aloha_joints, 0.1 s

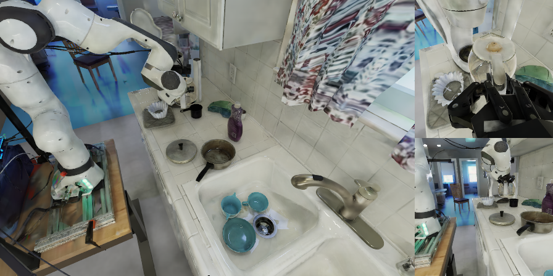R joints 6 -2 -2 -136 78 135 61, 558 170 195, 35 73 -58, 91 -43 1, 29. Camera 276 -752 739, 31 66 -68, 91 -42 0
[0.111, -0.036, -0.036, -2.366, 1.370, 2.348, 1.066, 0.35]

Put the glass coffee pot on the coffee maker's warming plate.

[0.134, -0.091, -0.013, -2.417, 1.429, 2.400, 1.083, 0.00]
